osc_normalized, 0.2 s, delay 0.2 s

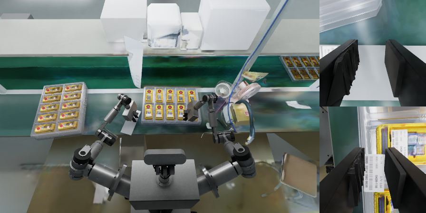R 475 -202 98, 2 34 -94, 100 -7 -1, 23. L 495 206 46, -8 -24 -97, -96 29 1, 30. Camera -180 31 1315, 53 -2 -85, -2 -100 1

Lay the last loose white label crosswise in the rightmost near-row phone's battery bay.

[0.005, -0.017, -0.003, 0.000, 0.000, 0.000, 0.41, 0.000, 0.000, 0.000, 0.000, 0.000, 0.000, 0.19]
